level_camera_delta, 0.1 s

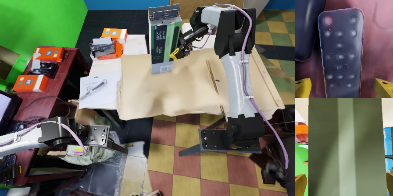R 95 557 541, -85 50 -17, 19 -1 -98, 93. L -713 761 -46, -3 99 17, 96 -1 28, 72. Camera 737, -3 91 42, 100 4 0

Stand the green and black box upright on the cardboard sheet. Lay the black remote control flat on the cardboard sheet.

R500503499499500500500 L500500500500500500499
